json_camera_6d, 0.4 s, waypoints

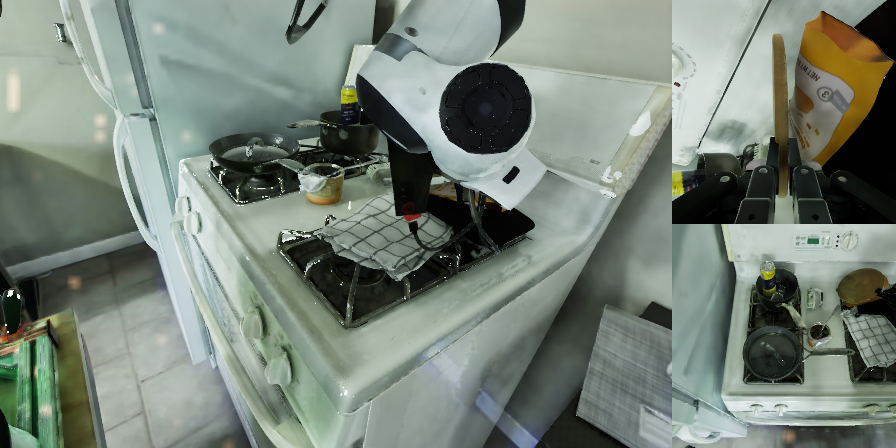R 218 -99 580, 31 -3 95, 9 100 0, 10. Camera 341, 4 -85 -53
{"arm": {"position": [0.218, -0.099, 0.580], "rotation": [0.947, -0.089, -0.308, 0.093, 0.996, -0.003], "gripper": 0.010}}

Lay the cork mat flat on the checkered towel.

{"arm": {"position": [0.185, -0.097, 0.513], "rotation": [0.982, -0.071, -0.173, 0.084, 0.994, 0.070], "gripper": 0.000}}
